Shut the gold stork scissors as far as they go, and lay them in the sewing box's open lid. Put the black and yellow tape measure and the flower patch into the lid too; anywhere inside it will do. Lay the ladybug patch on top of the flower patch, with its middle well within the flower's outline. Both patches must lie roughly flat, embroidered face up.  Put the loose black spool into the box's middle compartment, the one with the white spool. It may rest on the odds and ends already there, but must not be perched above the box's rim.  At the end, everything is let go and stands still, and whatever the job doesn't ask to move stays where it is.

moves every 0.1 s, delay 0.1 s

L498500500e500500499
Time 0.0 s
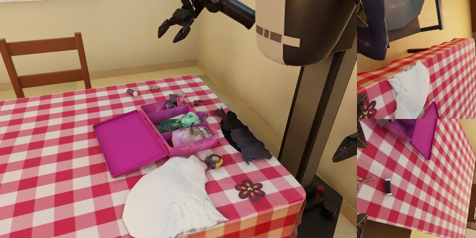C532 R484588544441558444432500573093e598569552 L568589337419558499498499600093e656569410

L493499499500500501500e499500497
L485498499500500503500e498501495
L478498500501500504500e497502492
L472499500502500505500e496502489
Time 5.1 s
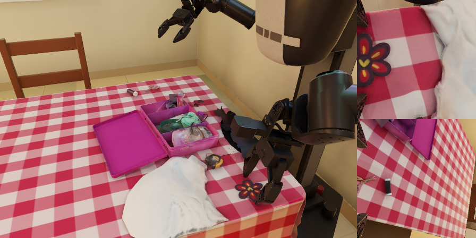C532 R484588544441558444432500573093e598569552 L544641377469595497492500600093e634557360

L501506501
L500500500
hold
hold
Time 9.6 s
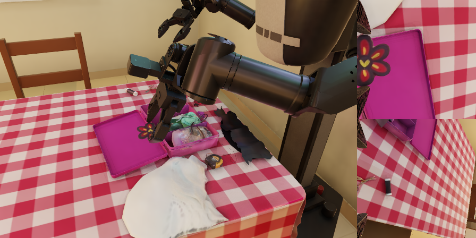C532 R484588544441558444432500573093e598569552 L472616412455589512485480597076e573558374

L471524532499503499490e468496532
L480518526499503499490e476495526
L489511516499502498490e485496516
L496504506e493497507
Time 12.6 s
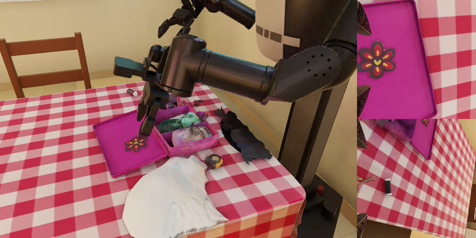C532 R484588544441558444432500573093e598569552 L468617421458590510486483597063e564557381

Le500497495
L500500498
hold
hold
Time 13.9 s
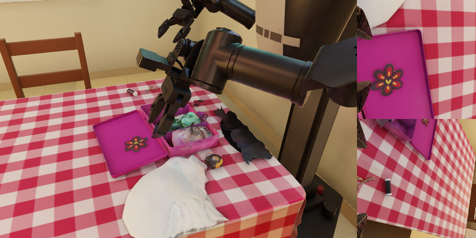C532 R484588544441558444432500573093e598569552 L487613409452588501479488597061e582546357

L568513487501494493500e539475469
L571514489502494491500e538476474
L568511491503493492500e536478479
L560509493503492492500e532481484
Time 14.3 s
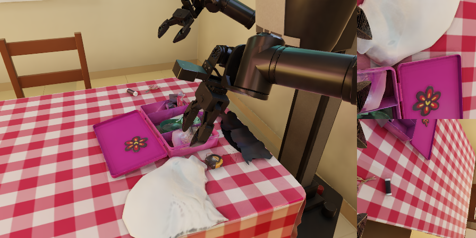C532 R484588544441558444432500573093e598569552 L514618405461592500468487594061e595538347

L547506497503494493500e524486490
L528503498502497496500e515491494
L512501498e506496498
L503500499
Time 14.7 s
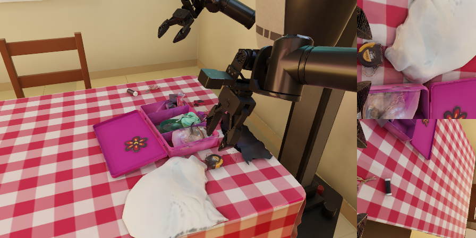C532 R484588544441558444432500573093e598569552 L524619404466594500463487592061e601534344

hold
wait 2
L500511500e498503502
L501531501500499500500e494510504
L504537501e493512506
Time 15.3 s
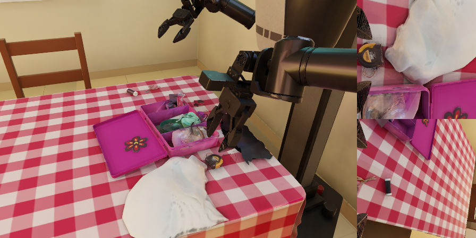C532 R484588544441558444432500573093e598569552 L523625404465594500463486592061e601535344

L506522502e496507503
L502506501
hold
hold
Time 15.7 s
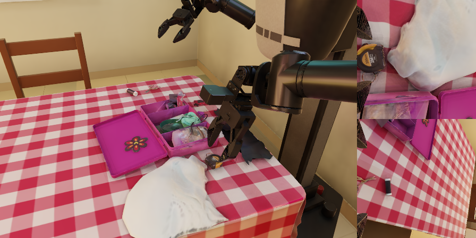C532 R484588544441558444432500573093e598569552 L524629404466594500463486592061e600537345

hold
L499505500
L499509500
L501511500
L502511501
L502511500
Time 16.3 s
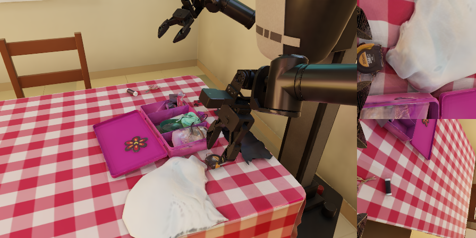C532 R484588544441558444432500573093e598569552 L524632404466594500462486592061e599538346

L502511501
L501508500500500499495
L501504501500500499495
L501502501500500500475
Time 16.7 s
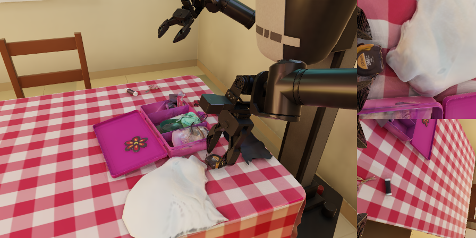C532 R484588544441558444432500573093e598569552 L524635404466594500462487592058e599539346

L501501501500500500477
L501501501500500500483
L501501501500500500486
L501501500500500500486
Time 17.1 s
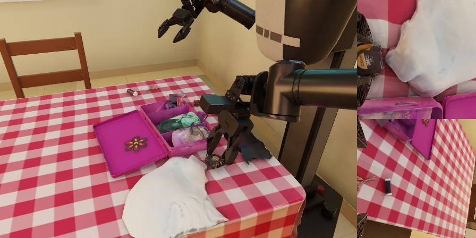C532 R484588544441558444432500573093e598569552 L524635404466594500462487592050e599538346

L501501500500500500486
L501491501
L501481501
L498464500500508502490
L495453498500516504490
L478448495499518505490
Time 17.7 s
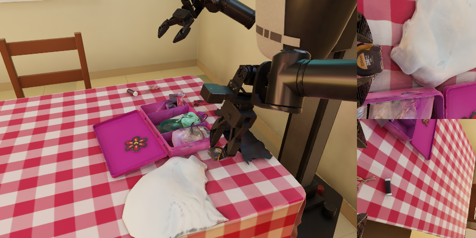C532 R484588544441558444432500573093e598569552 L524621405466594506477486596050e599532344

L464449495499517505490
L455455495499517506490
L455463495499518506490
L472479496499510503490
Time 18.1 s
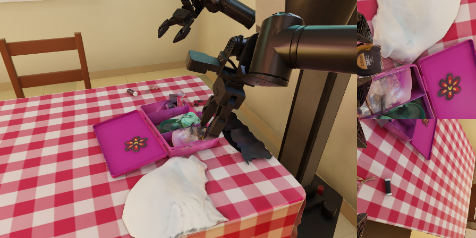C532 R484588544441558444432500573093e598569552 L512607405463592514502485599050e595525342

L488491496
hold
hold
L497501500500500501490e499500500
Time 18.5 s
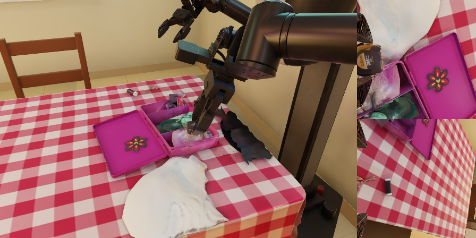C532 R484588544441558444432500573093e598569552 L508605404462591514503486599050e591523343

L490503501501501502490e496501501
L481506502502502503490e491502503
L473508501502502504490e486503505
L467511502503503504490e482504507
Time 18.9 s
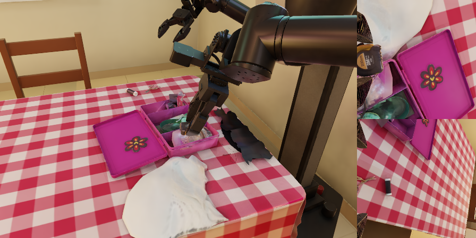C532 R484588544441558444432500573093e598569552 L501607405459589518506484598050e588524344

L461513502503504505490e478504509
L458515501502505506490e476504511
L457516501502507506490e474504513
L457517501501509506490e472504515
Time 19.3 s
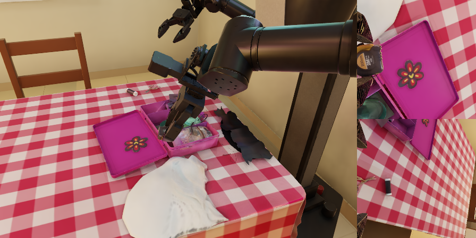C532 R484588544441558444432500573093e598569552 L484612407453584526517480597050e578526349

L459517500500510506490e471504517
L462517501499511505490e471503519
L466516499498512503490e471502521
L470515499498513502490e472502522
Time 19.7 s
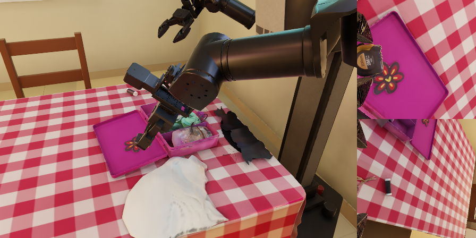C532 R484588544441558444432500573093e598569552 L469619408452581534535482592050e567527356

L474514497497513502490e474501522
L480513495496513501490e476501522
L485511494495512499490e478500522
L487509493495511498490e480500522
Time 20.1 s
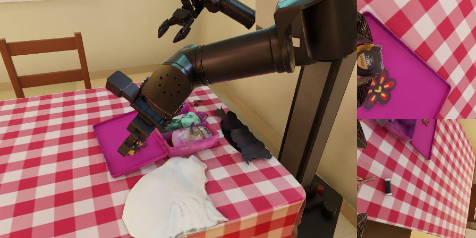C532 R484588544441558444432500573093e598569552 L461624407459582539552487584050e558528365

L490506494495510498490e483500520
L493504493495508498490e487499517
L496503494496507498490e489499514
L497501495497505498490e492499510
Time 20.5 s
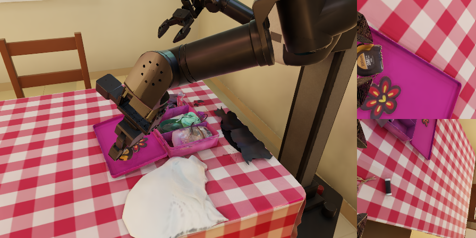C532 R484588544441558444432500573093e598569552 L458627404467586539564490576050e552528373

L498500496498503499490e496500506
L499500499e499499502
hold
hold
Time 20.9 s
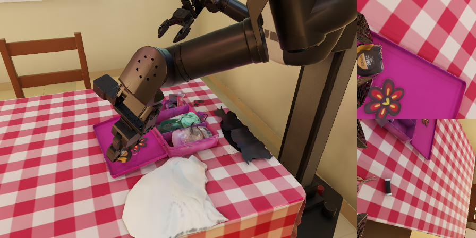C532 R484588544441558444432500573093e598569552 L458627404469587538565490575050e550527375

hold
hold
L499503500
L499507500
L501511500
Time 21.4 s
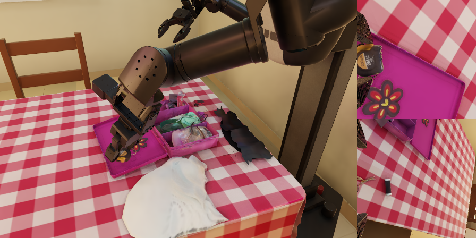C532 R484588544441558444432500573093e598569552 L457628404468587538565491575050e550528375

L503512500
L502507500500500500514
L502503500500500500512
L501501500500500500509
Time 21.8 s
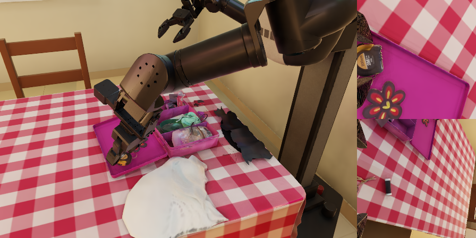C532 R484588544441558444432500573093e598569552 L457630404468587538565491575057e550530376

hold
hold
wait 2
L501488499
L501476499
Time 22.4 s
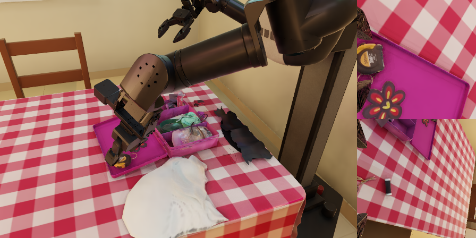C532 R484588544441558444432500573093e598569552 L458629404469587538565490575060e551527374

L508462496500501501500
L517455494500502501500
L531457489499503501508
L539461488499504502508
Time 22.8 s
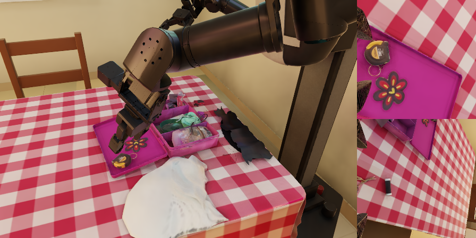C532 R484588544441558444432500573093e598569552 L467612401469587538567492573063e561518361

L546465487500504502510
L547467486499503502506
L548468486499503501507
L547468487499504501505
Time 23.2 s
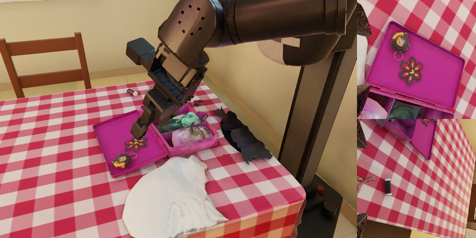C532 R484588544441558444432500573093e598569552 L484600396469587539571494571071e576510348

L547468485499503501507
L548468485499503501506
L547468485499503501508
L547468486499503502506
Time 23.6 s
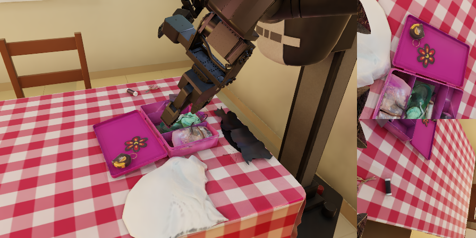C532 R484588544441558444432500573093e598569552 L506586388469587539574496567079e599504340

L547468486499503502507
L547468486499503502505
L545468486499503502507
L545467486499503502505
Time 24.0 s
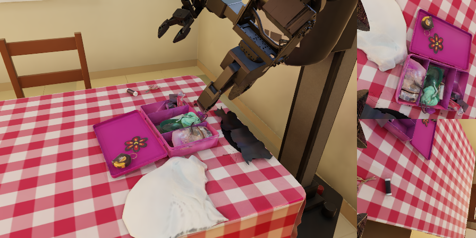C532 R484588544441558444432500573093e598569552 L524575383470587539577498563085e619505339

L540470487499502502507
L535473489500501502505
L518485494
L503495497
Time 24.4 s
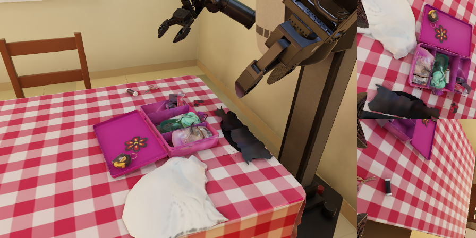C532 R484588544441558444432500573093e598569552 L537565379470586540579499561091e635509342

hold
hold
R498503498e497501501
R493513493501498497500e490502504
R486526485502495494500e479504509
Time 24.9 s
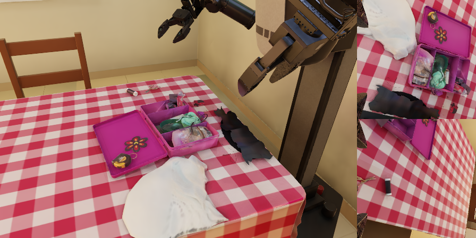C532 R483590544442560445431500573093e596569553 L537565379470586540579500561091e636509342

R481536477503492492500e470505513
R480545473506490490500e464504514
R482551472509489488500e459503515
R485554475512488488500e457500514
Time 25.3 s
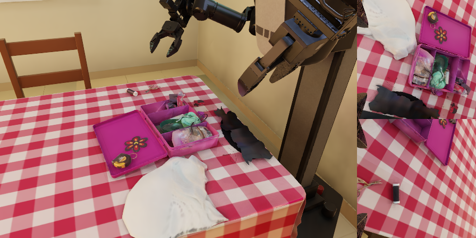C532 R475608535458572445423504564093e583570558 L537565379470586540579500561091e636509342

R490555483516488488500e458498513
R494552493519489489500e460495512
R497545501519490491500e464493511
R498536508517492492500e470493509
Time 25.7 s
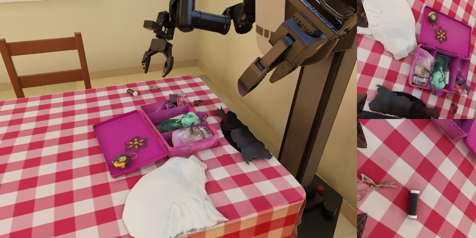C532 R471629533478589461415502552093e569569563 L537565379470586540579500561091e636509342

R499527511514494494500e477494506
R499515508509496497500e487496504
R500506503504498499500e495498502
hold
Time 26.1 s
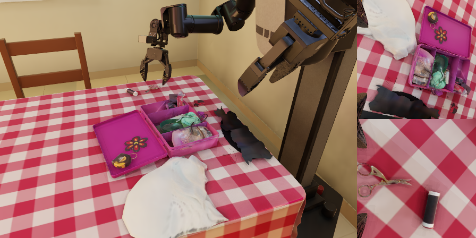C532 R471636536485595473412500547093e562567566 L537565379470586540579500561091e636509342

hold
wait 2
R501501501500500500484
R502501501500500500484
R502502500500499500476
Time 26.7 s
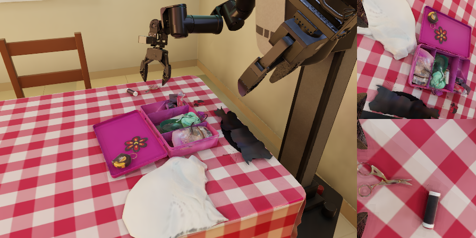C532 R471636536485595473412500547082e561567566 L537565379470586540579500561091e636509342

R501502500500499500484
R501503500500500500491
R501505500
R502505500
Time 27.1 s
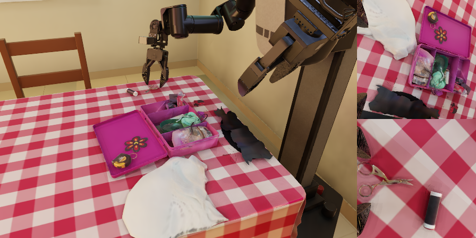C532 R471637536485595473412499547067e562567566 L537565379470586540579500561091e636509342

R502504499
R502504499
R500500500
hold
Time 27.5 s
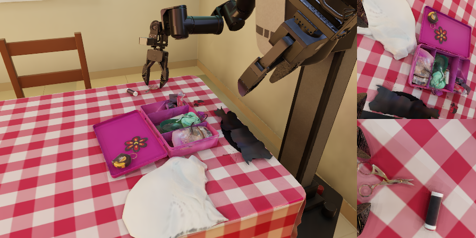C532 R471638536485595473412499547067e562567566 L537565379470586540579500561091e636509342

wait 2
R501500500500500500491
R501499500500500500491
R500498501500500500484
R501498501500500500488
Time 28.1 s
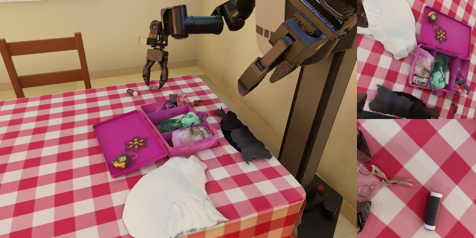C532 R471637536485595473411499547058e562567566 L537565379470586540579500561091e636509342

R501499501500500500484
R501499501500500500488
R501500501501500500482
R501500501501500500486
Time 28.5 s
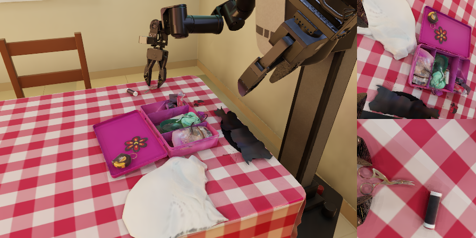C532 R471636537485595473412499547042e562567566 L537565379470586540579500561091e636509342

R501501500500500500490
R501501500500500500490
R501501501500500500490
R501491501
R501481501
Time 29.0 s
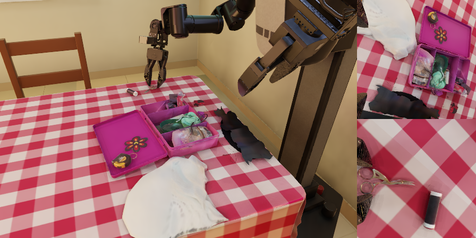C532 R472636537486595473412500547042e561566567 L537565379470586540579500561091e636509342

R495467489501494500490
R492459477501489499490
R489458463500487498490
R488461456500487498490
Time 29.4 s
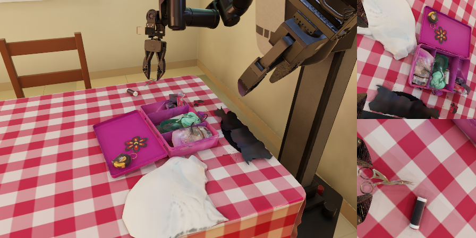C532 R471622529492596472407503537042e552561569 L537565379470586540579500561091e636509342

R486461452500486499490
R486460452500486499490e447472498
R487463456500487499490e449469497
R488465461501486499490
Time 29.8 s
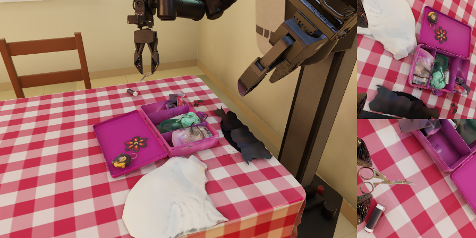C532 R466606509502596472402507516042e534553568 L537565379470586540579500561091e636509342

R494480477500492499490
R496492493
hold
hold
